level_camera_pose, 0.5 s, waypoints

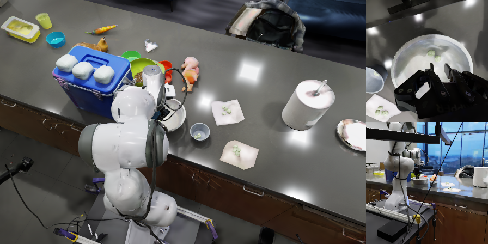R -124 1055 672, -1 100 1, -81 -2 58, 33. Camera 1141, 0 86 52, 100 0 0
R469764418499600501419498558033

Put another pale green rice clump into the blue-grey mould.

R469769420500600500419500559033
